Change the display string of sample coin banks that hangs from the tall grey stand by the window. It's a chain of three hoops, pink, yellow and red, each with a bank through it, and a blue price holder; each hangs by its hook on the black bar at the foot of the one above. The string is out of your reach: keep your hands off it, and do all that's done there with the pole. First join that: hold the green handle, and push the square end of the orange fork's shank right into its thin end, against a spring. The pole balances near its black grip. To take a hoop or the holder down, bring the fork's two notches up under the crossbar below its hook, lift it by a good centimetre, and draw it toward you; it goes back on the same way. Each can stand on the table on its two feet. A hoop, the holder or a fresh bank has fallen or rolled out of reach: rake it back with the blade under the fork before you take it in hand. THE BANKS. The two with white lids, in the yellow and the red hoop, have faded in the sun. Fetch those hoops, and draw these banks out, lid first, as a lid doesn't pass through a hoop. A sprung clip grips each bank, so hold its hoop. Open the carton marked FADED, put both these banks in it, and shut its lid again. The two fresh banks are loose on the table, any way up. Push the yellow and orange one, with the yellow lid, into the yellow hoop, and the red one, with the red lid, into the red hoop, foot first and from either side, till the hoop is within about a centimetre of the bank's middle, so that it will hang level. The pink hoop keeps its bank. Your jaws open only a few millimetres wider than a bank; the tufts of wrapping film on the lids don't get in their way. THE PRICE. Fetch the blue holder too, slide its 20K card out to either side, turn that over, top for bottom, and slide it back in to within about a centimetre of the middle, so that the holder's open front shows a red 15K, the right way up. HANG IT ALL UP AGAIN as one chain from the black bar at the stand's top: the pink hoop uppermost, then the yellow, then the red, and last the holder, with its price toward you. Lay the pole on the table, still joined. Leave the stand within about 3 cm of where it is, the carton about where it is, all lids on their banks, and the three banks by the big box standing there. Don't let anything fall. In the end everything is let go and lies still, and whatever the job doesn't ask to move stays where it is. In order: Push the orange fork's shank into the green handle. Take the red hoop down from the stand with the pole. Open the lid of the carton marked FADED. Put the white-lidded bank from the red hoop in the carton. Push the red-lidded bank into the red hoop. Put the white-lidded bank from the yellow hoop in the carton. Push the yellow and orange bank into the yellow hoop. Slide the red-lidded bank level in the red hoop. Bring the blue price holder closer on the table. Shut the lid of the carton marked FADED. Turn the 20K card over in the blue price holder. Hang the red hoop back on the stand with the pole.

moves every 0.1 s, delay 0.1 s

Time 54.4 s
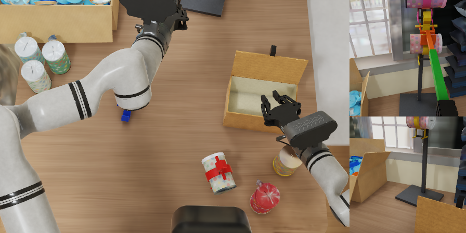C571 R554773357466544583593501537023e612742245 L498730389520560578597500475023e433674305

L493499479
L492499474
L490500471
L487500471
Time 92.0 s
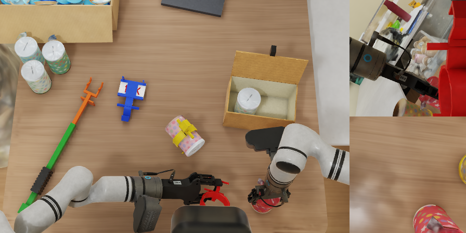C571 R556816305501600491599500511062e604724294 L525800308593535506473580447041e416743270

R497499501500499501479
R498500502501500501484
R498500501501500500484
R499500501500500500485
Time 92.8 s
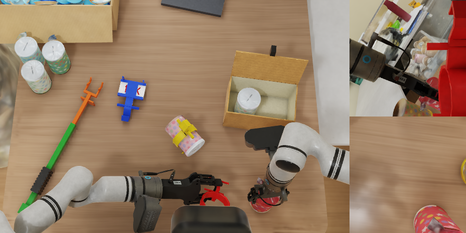C571 R556815305500600491599501512057e604723294 L525800308593535506473580447041e416743270

R500490500
R500481500
R498466503498500502490
R495457503496500505490
R490458507492500509490
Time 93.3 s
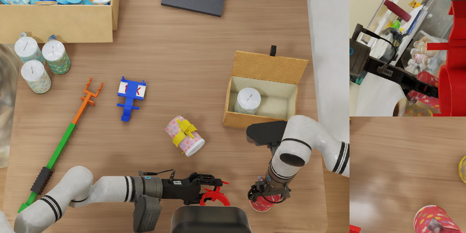C571 R553801306494599486599508512057e605718296 L525800308593535506473580447041e416743270

R489465507488500512490
R487466511487501513490
R487466510486501513490
R484463510486500514490
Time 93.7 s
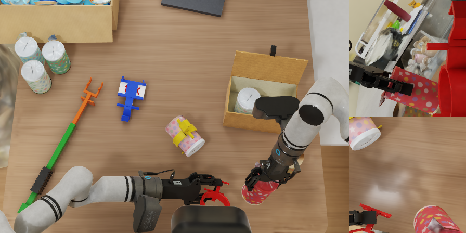C571 R549789309478593470596526509057e604713299 L525800308593535506473580447041e416743270

R482462508486500514490
R476465504486500514490
R473469501487500514490
R474481497489499512490
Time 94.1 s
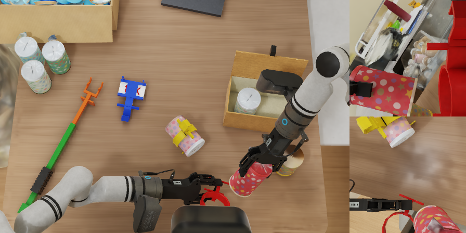C571 R540775312460579454589546502057e597711303 L525800308593535506473580447041e416743270

R478491495492499509490
R482497493494499506490
R486497495495499505490
R491500495497499503490
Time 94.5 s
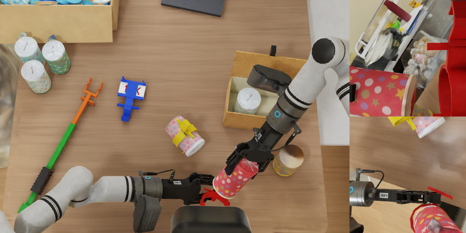C571 R533773311453570447584555498057e591712306 L525800308593535506473580447041e416743270

R495503495
R496505496
R497506496
R498506495
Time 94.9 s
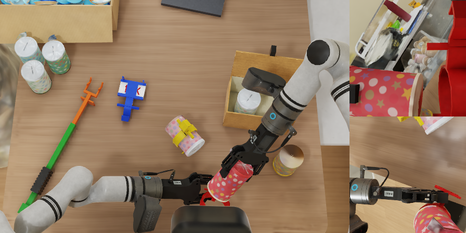C571 R531775309453570446583555498057e590714306 L525800308593535506473580447041e416743270

R499506496
R500504498
R500502499
hold
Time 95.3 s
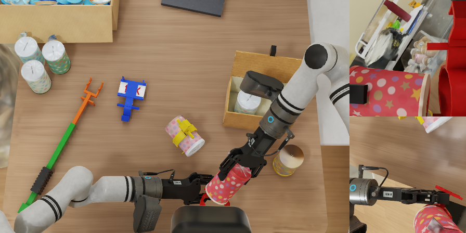C571 R531776308452570446583555498057e591715305 L525800308593535506473580447041e416743270

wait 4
R500502496
R500503493499501500490
R499505493
R498507494500501499490
R497507495500498496490
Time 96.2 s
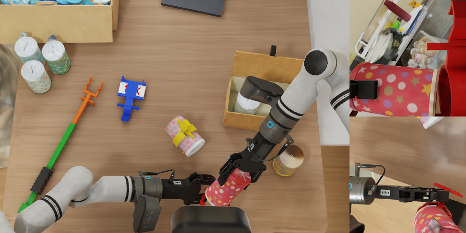C571 R530778306453570446584555497057e591716305 L525800308593535506473580447041e416743270

R497506496499496494490
R495503497499495494490
R494503498499495494490
R494503498499495495490
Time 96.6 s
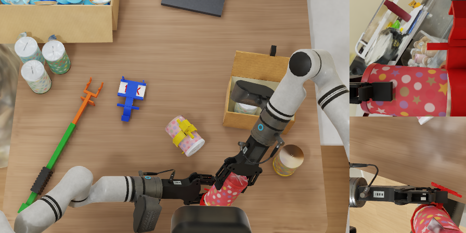C571 R529780305461572443588547500057e586716307 L525800308593535506473580447041e416743270

R494503498500495495490
R495503498499495494490
R496501498499496496490
R498500499
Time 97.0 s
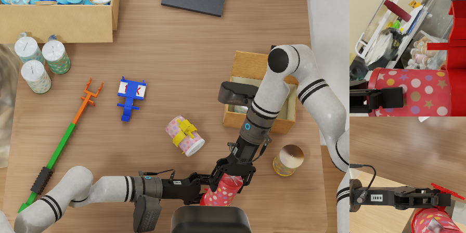C571 R527782304470574440591541505057e578714309 L525800308593535506473580447041e416743270

hold
hold
hold
hold
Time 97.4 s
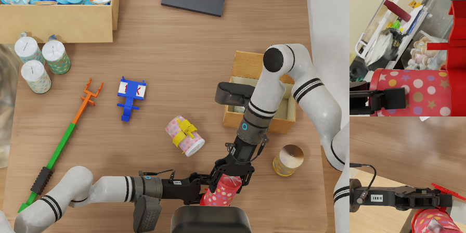C571 R527782304471574440591541505057e576714309 L525800308593535506473580447041e416743270

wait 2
R498502498500499498490
R496504496500498496490
R494507494500498497490
R494510493500499498490
R496511493
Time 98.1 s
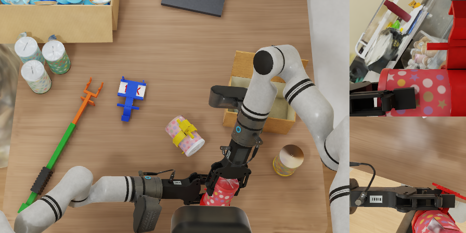C571 R525784302475575439593537508057e574715309 L525800308593535506473580447041e416743270

R497510493
R498508494
R498506496
R498506497
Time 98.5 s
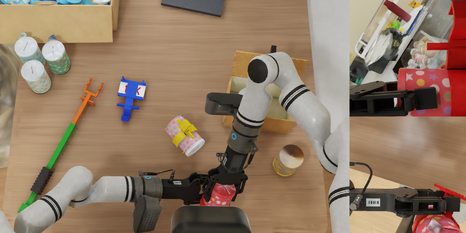C571 R524787300475575439593537508057e574717309 L525800308593535506473580447041e416743270

R498506496
R498506495
R498505497
R498503498
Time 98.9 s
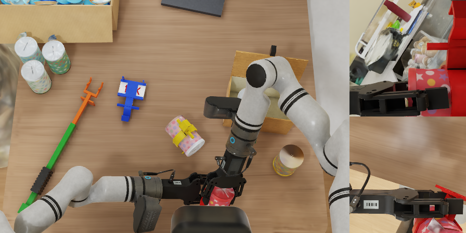C571 R523789298475575439593537508057e574718308 L525800308593535506473580447041e416743270

R499502499
hold
hold
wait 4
R500500500500500500514
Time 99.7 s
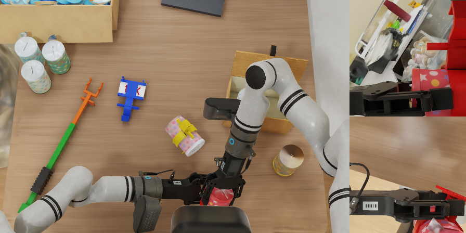C571 R523790298475575439593537507057e575719308 L525800308593535506473580447041e416743270

R500500500500500500507
R500500500500500500505
hold
hold
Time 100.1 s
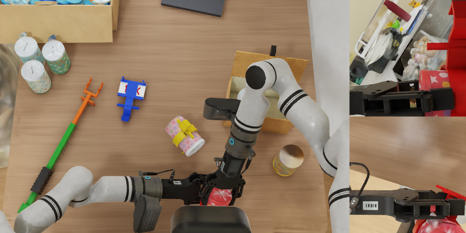C571 R523790298475575439593537507062e575719308 L525800308593535506473580447041e416743270

hold
R502497496
R503495491
R505492488
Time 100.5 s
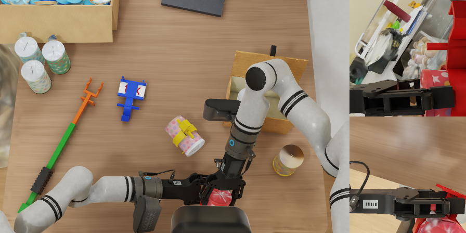C571 R524789296476575439593536508062e577719307 L525800308593535505473580447041e416743270

R506490486
R507486496
R508483508
R508478516
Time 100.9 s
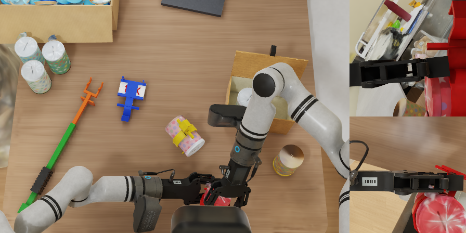C571 R527783295475575438593537507062e582717307 L525800308593535506473580447041e416743270

R507475519
R507475513501500501500 L496508500497498500490
R508475504500500503500 L492517500494495499490
R509475500500500503500 L489527501490491498490
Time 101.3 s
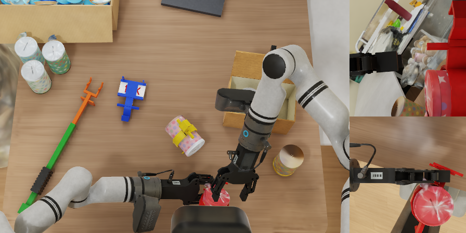C571 R530773298474574438592539507062e584712308 L522805309593535509476577441041e417745268

R510476500500500503500 L489531501486489497490
R506485501 L495518500491493498490
R503495501 L500511501491493497490
L501514504488491496490
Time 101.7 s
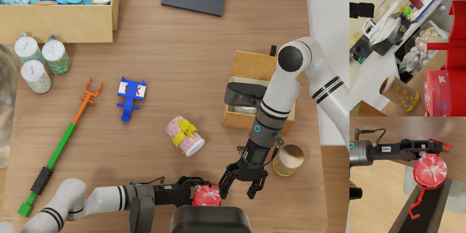C571 R532768298472574438591541507062e587710308 L519814310593534515487567427041e421749264

L504515506485489497490
Re502492501 L511507507485489496490
Re502491501 L514504508485489496490
R499499503 L515504508484489496490
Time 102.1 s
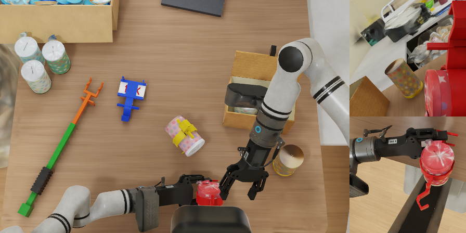C571 R532768298472574438591541507062e587709308 L523818313591534522503548413041e425751263

L515500509485490496490
L514499510485491496490
L511499511485491496490e507504500
L509499510485491496490e506503500
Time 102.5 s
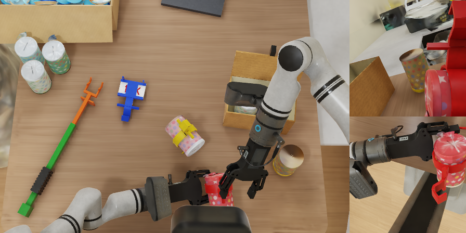C571 R532768298472574438591541508062e587708308 L527818317590535527517529406041e427752264

L506499508485491496490
Re502493501 L502498508484491496490
Re502492501 L499503509487492497490
L496510508489493498490
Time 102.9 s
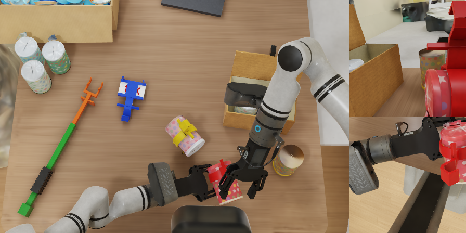C571 R532768298472574438591541507062e587707309 L528818320588536530530507405041e429753264

L498515504493496499490
L501512500
L503509499
L503506500
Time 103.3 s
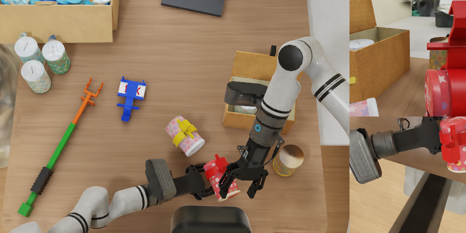C571 R532768298472574438591541507062e587706309 L527824321587538531534500406041e431754265

L502506500
L502503500
L502504500
L501505500
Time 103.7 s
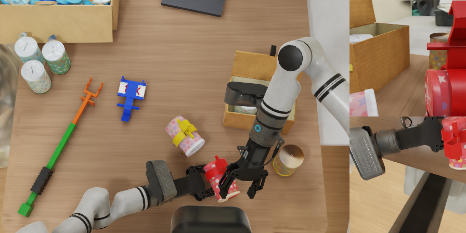C571 R532768298472574438591541507062e587706309 L527826321587538531534500406041e434755266

L501506500
Re501494501 L502501500
Re501494501
hold
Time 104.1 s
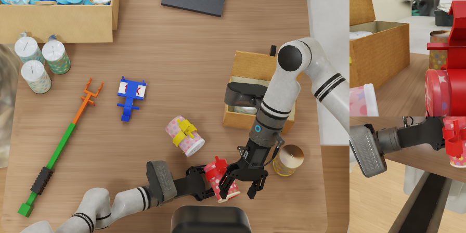C571 R532768298472574439591541508062e587705309 L528827321587538531534500406041e436755266

hold
hold
hold
hold
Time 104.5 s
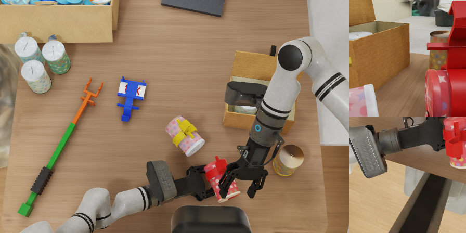C571 R532768298472574438591541507062e587704309 L528827321587538531534500406041e436755266

hold
hold
hold
L500500499500500500514
L500500499500500500512
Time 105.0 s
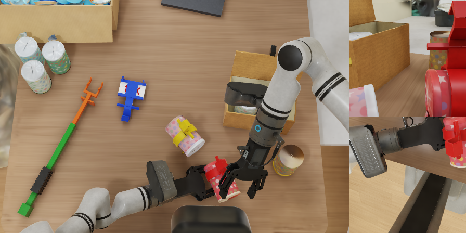C571 R532768298472574438591541507062e587704309 L528827321587537531534500406046e436755266

L500501500500500500511
hold
hold
hold
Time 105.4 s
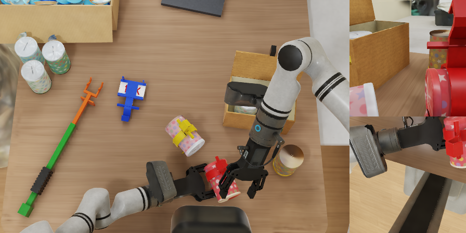C571 R532768298472574438591541507062e587704309 L528827321587538531533500406052e435755266

hold
L491495497
L481492493
L468493490
L464492490
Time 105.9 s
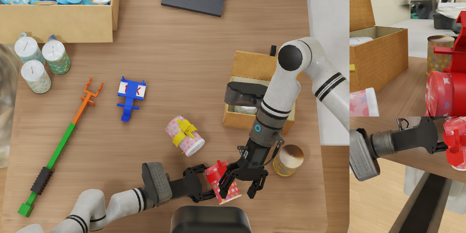C571 R532768298472574438591541507062e587704309 L521823319588536531533500406052e429753263

L474495493
L473499503500495501500
L469499510500490500500
L464500514499488500500
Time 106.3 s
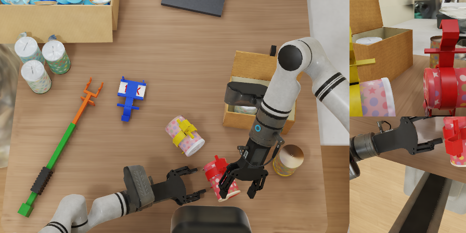C571 R532768298472574438591541507062e587704309 L511821320585537537540501408052e423751258

L469501519499488500500
L475501524499489501500
L481501522499490500500
L485501518500492500500e504503494
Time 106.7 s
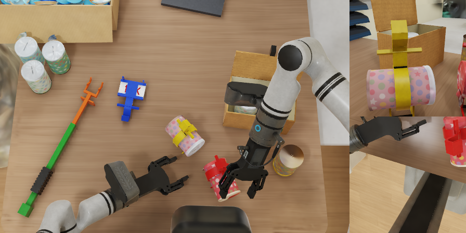C571 R532768298472574438591541507062e587704309 L501821329579537549553500415052e422751254

L490502511500494500500
L495502508499496500500
L495501509499497500500
L495500510500497500500
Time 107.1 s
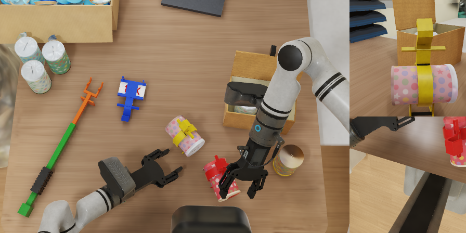C571 R532768298472574438591541507062e587704309 L498821333575537554559500419052e423752253

L495501508500497500500
L496501507
L496501507500497500500
L497500508500497500500
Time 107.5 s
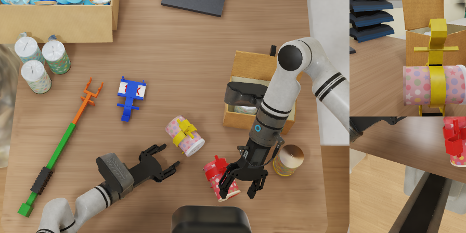C571 R532768298472574438591541507062e587704309 L496821337573537557562500421052e423752254

L498500506
L498499504
L498500501
L498501500
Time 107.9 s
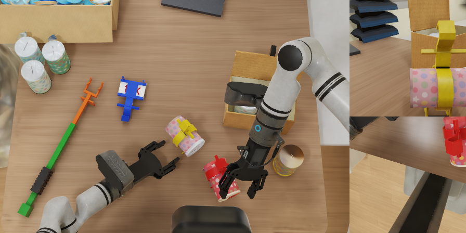C571 R532768298472574438591541507062e587704309 L496821338572537558563500422052e424752254

L498501500
L498501500
L498501500
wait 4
L506503505
L511506510500499500500
L518506513
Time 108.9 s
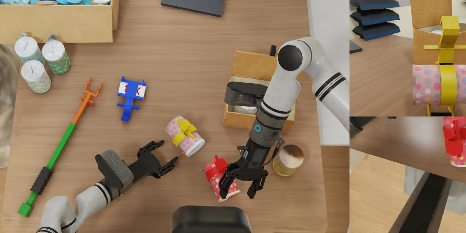C571 R532768298472574438591541507062e587704309 L497823340572538559563500423052e425753256

L519506511
L514502507
L512501506
L510503507
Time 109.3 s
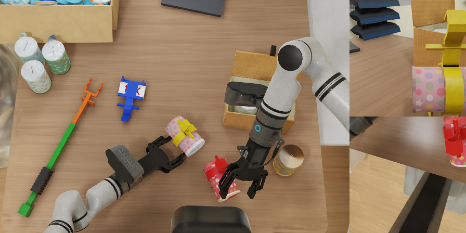C571 R532768298472574438591541507062e587704309 L501825343571538559564500423052e430755260

L511502506
L510500504
L508501504
L508501504
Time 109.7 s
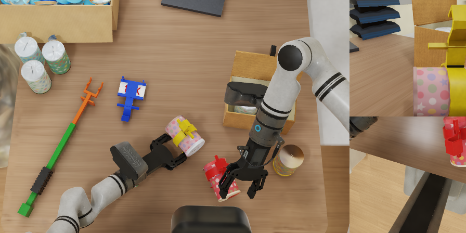C571 R532768298472574438591541507062e587704309 L504827345571538559564500423052e433755262

L509501505
L509501504
L507500502500500499460
L504499500500500499460
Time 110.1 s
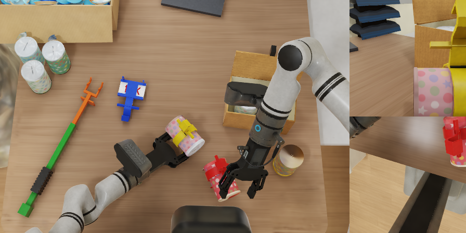C571 R532768298472574438591541507062e587704309 L506827347572537559564499423041e436756264

L502499500500500500460
L502499500500501500461
L502499500500501500461
hold
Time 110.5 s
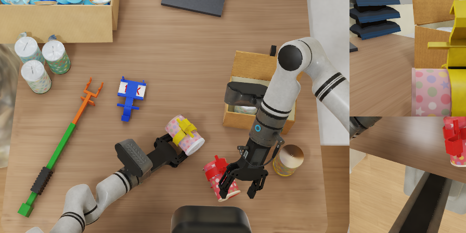C571 R532768298472574438591541507062e587704309 L506827347572537559564499423041e436756264

hold
hold
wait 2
L500496500
L500493500
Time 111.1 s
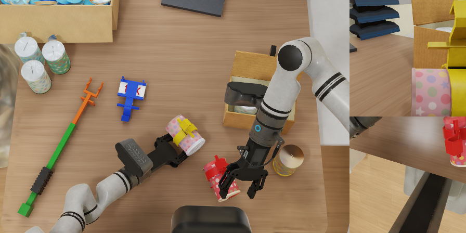C571 R532768298472574438591541507062e587704309 L507826347572537558563499423041e434755264

L498485500
L497478499
R494503508505503501500 L493478497495499500490
R487506516509506503500 L489483495489498500490
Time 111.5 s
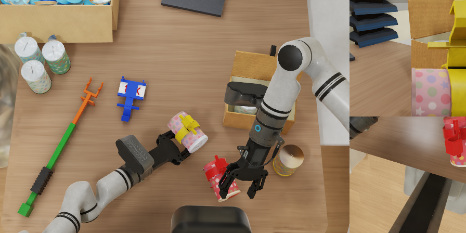C571 R530769300470576442591542507062e590704308 L508817345573539556563493423041e425751264

R483508523513509505500 L485488495486498500490
R482509525515510505500 L485491495484498499490
R481508527515510505500 L485493495484498499490
R481508527515510505500 L486491496484498498490
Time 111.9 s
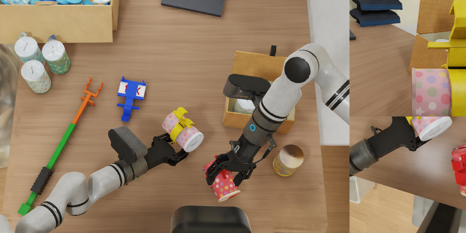C571 R522772310458583464588547505062e596704306 L504813341573550547565472429041e414739272

R480508527516510505500 L487491495483499498490
R481509527516510505500 L487490496484499499490
R481509528515509506500 L488488496484499498490
R481509527515509506500 L489489495483498498490
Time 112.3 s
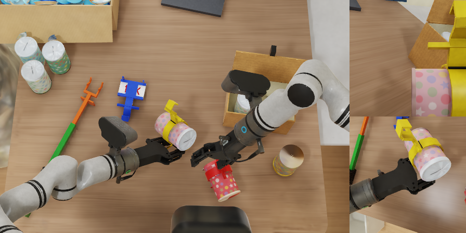C571 R514775320449585486586552504062e600705303 L500811338574557536565455439041e410727282

R482510526515510505500 L490489495484498498490
R482510526515509505500e505518493 L491488495484499497490
R482511527516509505500e502522493 L491489494483499497490
R481511524515508506500 L491489496485499498490
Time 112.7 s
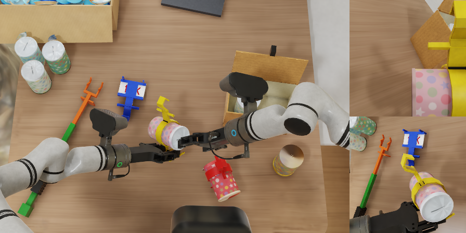C571 R507779331444582513583556504062e602710300 L496807334575562522564438455041e409716290

R488507513509504504500 L495491499492500499490e500493503
R491506511507504503500 L496493499493499499490e498499498
R490507513508505503500 L494497494491500499490
R490508511508505503500 L494497495491500499490
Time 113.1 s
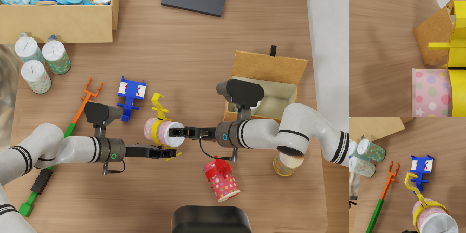C571 R502782338441575529580560506062e601718298 L494805332576564513564430467041e410712292

R491506509506504502500 L497495499493499498490
R493505507505503502500 L498496499495499499490e498503497
R495504506504502502500 L497497499496499499490e497505495
R496504504503502501500 L497499497496500499490
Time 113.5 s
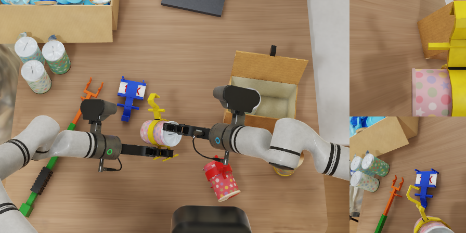C571 R500783341441572536579561508062e600723297 L493803332577563509563427472041e411711293

R495503505503502501500 L498499497495500499490
R496504505503502501500 L500497498496500499490
R496505505503502502500 L500497498496500499490e498506496
R498503503 Le497508494
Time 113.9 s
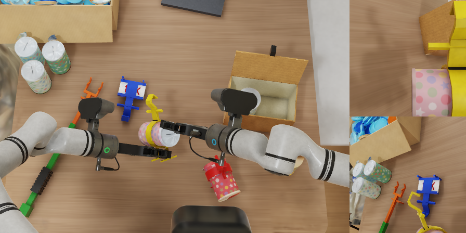C571 R498784344441569542578562509062e599727296 L492802331578563505562425477041e411711293

R499502500 L499502499
L500502498
hold
hold
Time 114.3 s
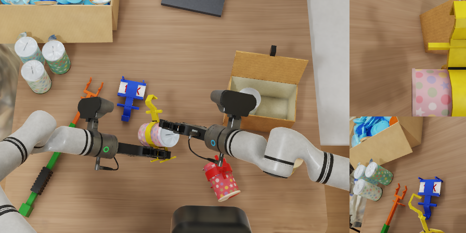C571 R498785344440569542578562509062e598729295 L492802330578563505562425477041e410713292

hold
R496506503
R491512507
R487515508500501500500
R484513507
R488508503
